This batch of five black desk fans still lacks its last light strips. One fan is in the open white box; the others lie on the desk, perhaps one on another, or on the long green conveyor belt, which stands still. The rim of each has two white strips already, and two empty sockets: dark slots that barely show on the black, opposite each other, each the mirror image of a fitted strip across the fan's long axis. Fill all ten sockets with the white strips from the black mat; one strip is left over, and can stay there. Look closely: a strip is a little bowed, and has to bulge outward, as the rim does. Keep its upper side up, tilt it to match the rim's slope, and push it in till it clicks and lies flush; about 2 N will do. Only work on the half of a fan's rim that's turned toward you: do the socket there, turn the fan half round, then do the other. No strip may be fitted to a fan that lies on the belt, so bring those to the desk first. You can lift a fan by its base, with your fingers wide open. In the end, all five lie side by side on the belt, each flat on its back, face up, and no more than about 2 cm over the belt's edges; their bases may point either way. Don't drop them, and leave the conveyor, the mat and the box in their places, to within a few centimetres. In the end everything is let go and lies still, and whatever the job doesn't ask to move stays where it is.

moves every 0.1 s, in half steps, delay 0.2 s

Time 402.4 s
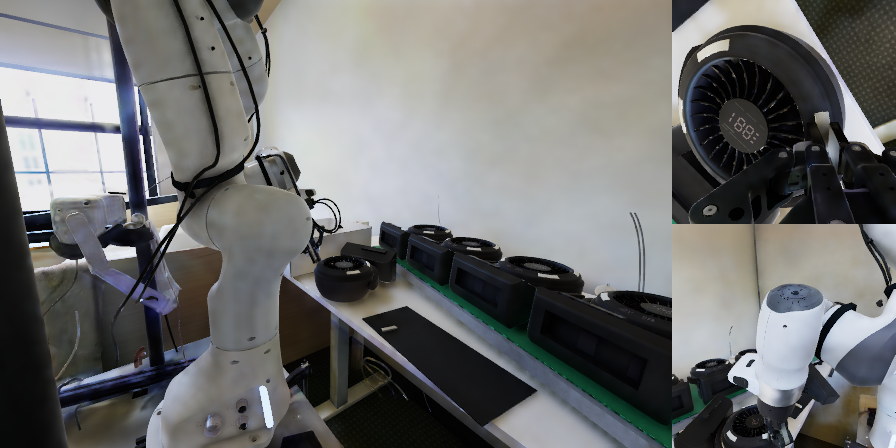C511 R483565445543590497410543501011e443436353

R500494521505502497490
R499498514
R499500507
hold
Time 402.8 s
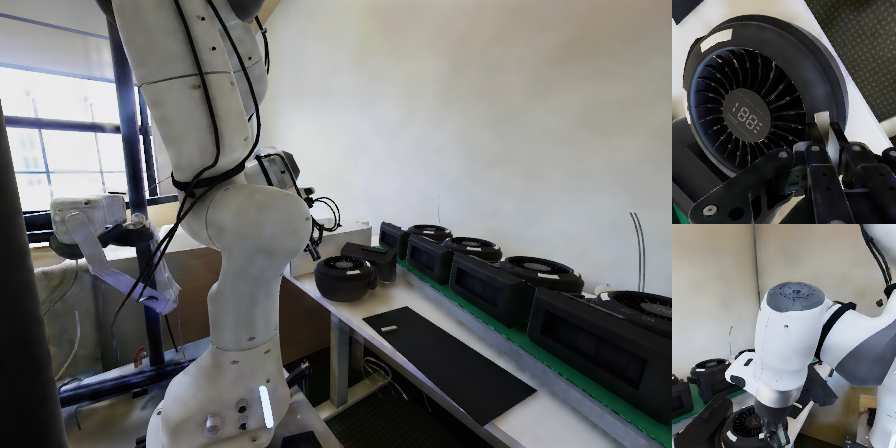C511 R483564448545590499411545503011e444436353

hold
hold
hold
hold
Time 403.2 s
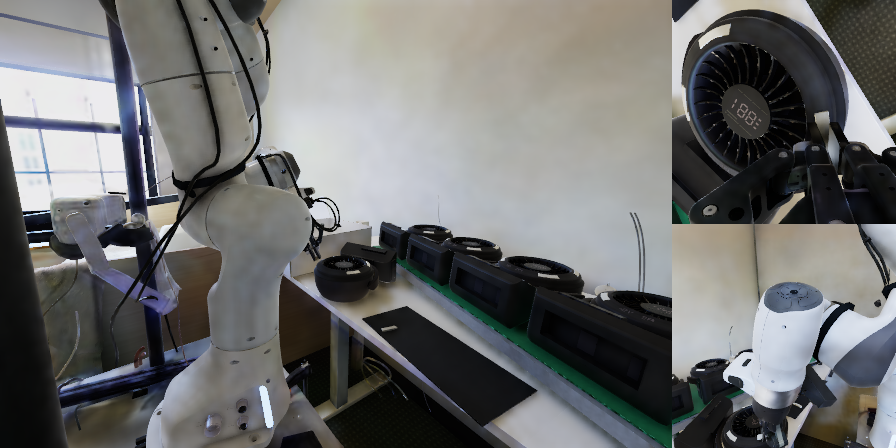C511 R483564449544590499410544503011e444436354

R500502500
R501504502499498498490
R503504501
R503504501
R503504501
hold
R500504500
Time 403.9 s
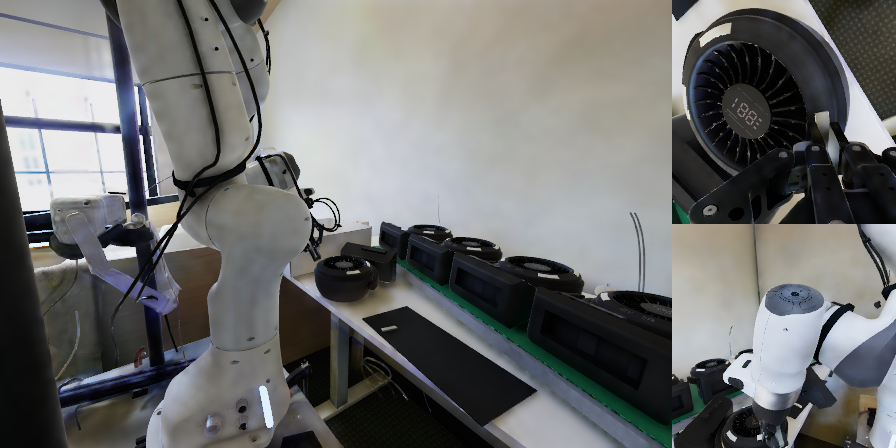C511 R483565449545589499411545502011e444436355

hold
hold
R500502500
R503502501
hold
R503504501
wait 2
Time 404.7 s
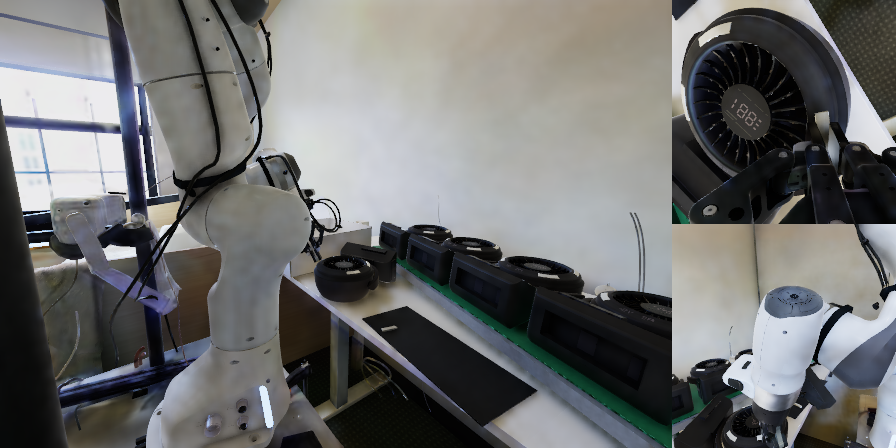C511 R484565449545589499411545502011e445436355

R500502500
R502504499
R504508500
R504510500
R505512497
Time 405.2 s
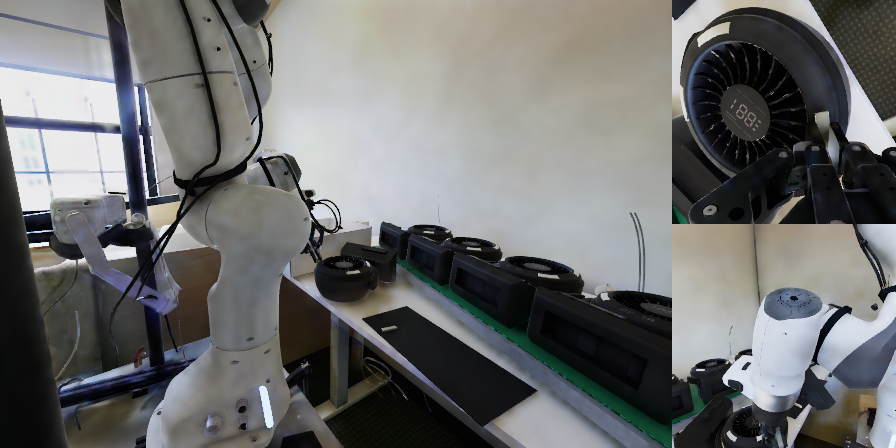C511 R484566449545589499411545502011e445436356

R505514497
R506514494
R506514494
R505514493
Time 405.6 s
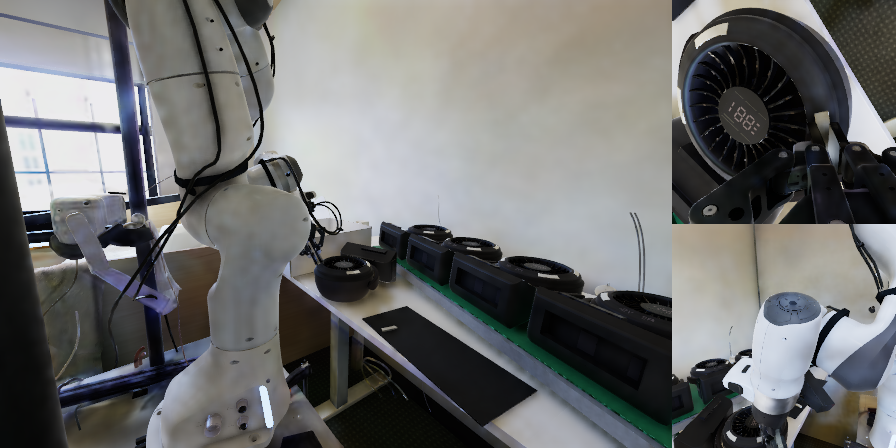C511 R484568449545589498411545502011e446436357

R504514491
R504514491
R502510490
R502510490
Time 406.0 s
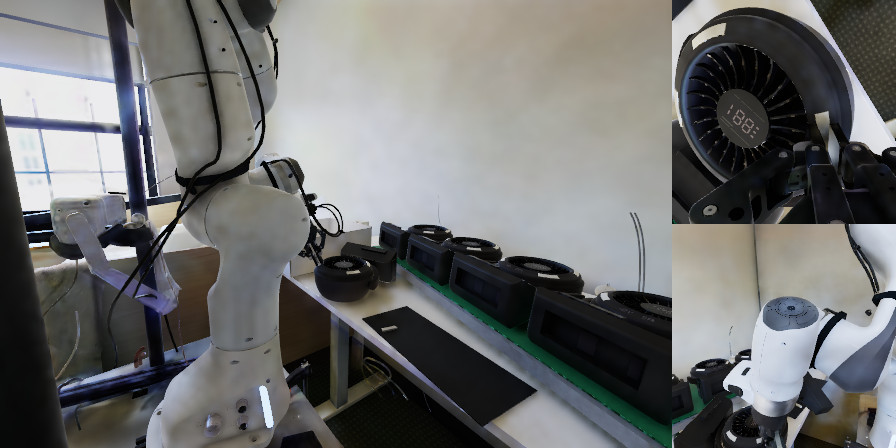C511 R485569449545589498411545502011e447436359

R502510490
R502510490
R502510490
R502510490
R502510490
R502510490
R502504495501500502514
R500500500500500500509
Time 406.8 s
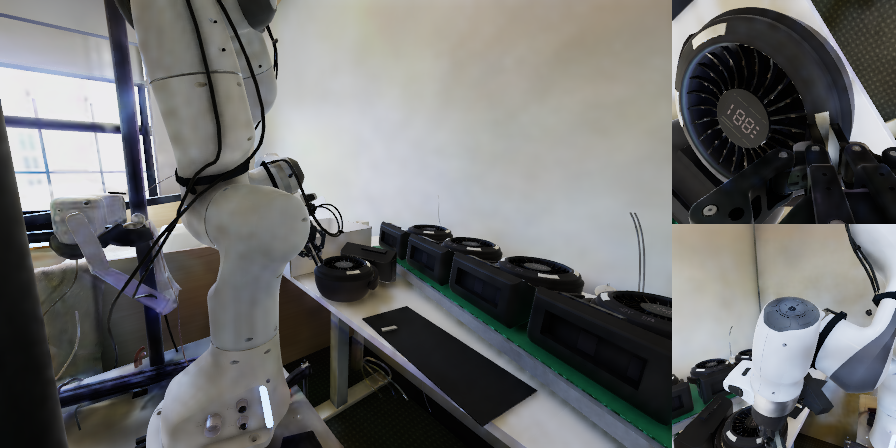C511 R485569449545589498411545502011e447436359

R496488502500500500509
R492476502
R497456511505508504500
R503438514506514506500
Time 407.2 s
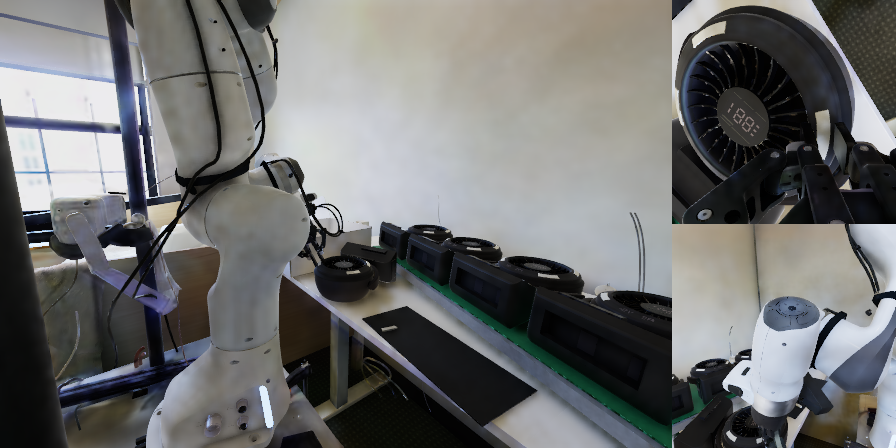C511 R485568450545589499411545503020e446436358

R527428529511530512540
R548426540517542518540
R571444553522562524540
R589464561527580529540
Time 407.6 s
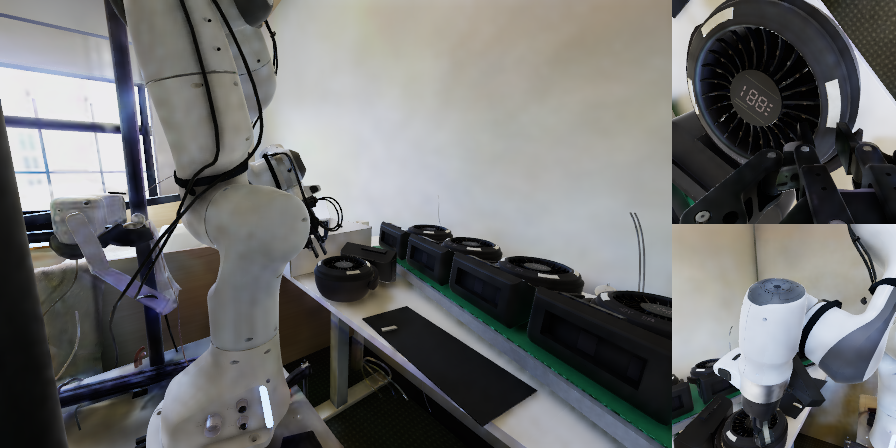C511 R488560455541591500410541518033e447436358

R592486562529596532540
R586502563528604535534
R574510558525610534524
R565512554522614533515
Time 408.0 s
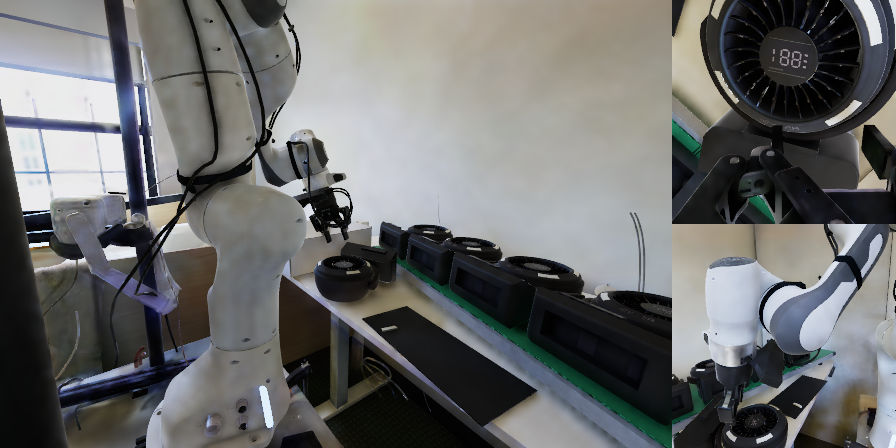C511 R503554464530595502424523561071e453436363

R556508545519616531505
R549506542516618530500
R544502535512618527500
R540502533511618526500
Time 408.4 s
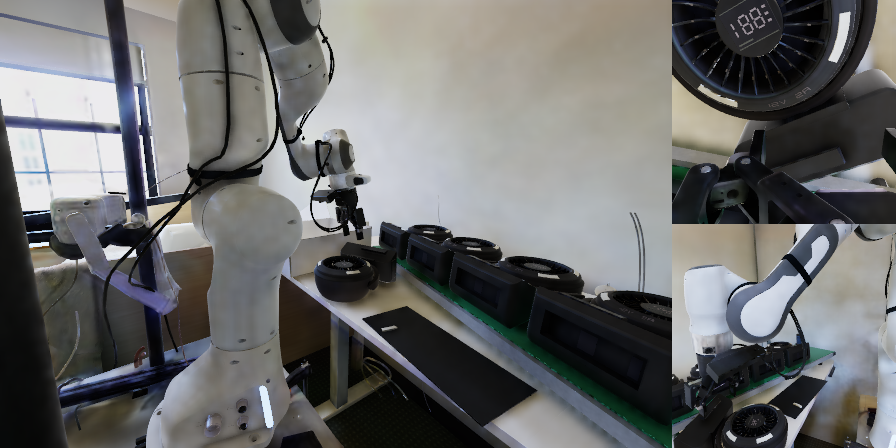C511 R515555471517598501471504595086e464437371

R533504528509612525500
R529508525506608524500
R519518519502590521500
R513526516500572521500
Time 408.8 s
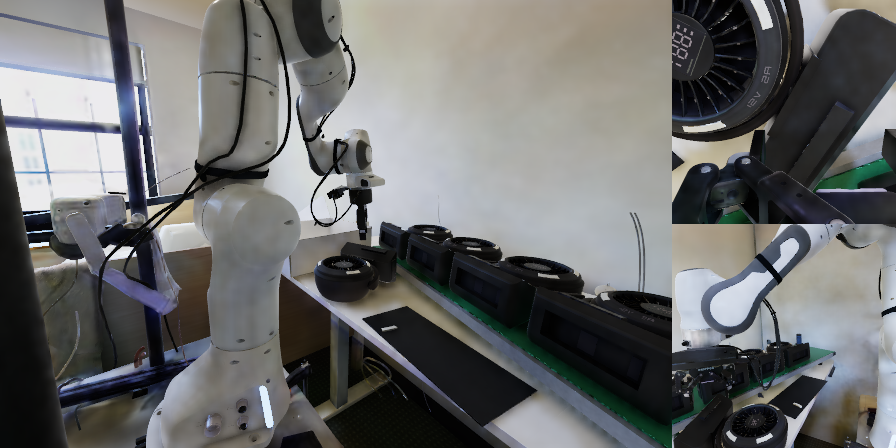C511 R523555475508600501529496596086e473440376

R501532511498548517500
R492536506498530513500
R488524502498516510500
R486512503499508507500
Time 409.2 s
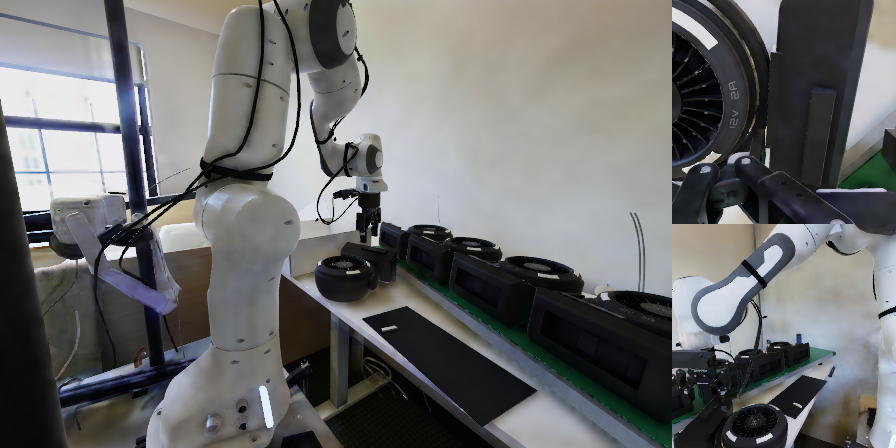C511 R527560477503600501556498583086e478442379

R488502502500504504500
R488498504
R488498504
R488498502
